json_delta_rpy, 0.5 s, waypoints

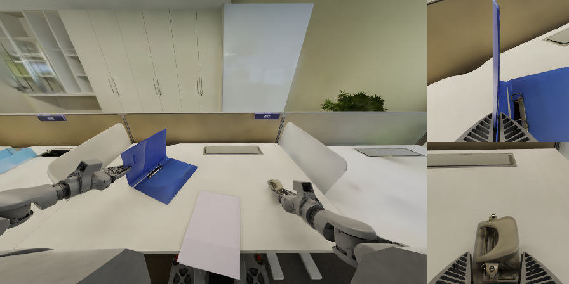R 280 -306 57, 82 -3 -57, -4 -100 -1, 54. L 364 485 141, 89 -25 -39, -37 -88 -28, 3. Base. Camera -122 26 582, 87 0 -50, 0 -100 0

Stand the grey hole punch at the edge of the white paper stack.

{"right": {"position": {"x": -40.2, "y": 51.7, "z": 0.5}, "rotation": {"roll": 0.0, "pitch": 0.1, "yaw": -1.5}, "grip": 0.40}, "left": {"position": {"x": -27.7, "y": -45.6, "z": -2.7}, "rotation": {"roll": -0.5, "pitch": 0.1, "yaw": 3.6}, "grip": 0.00}, "base": {"forward": -0.1, "left": 0.0, "turn_left": 0.0}}
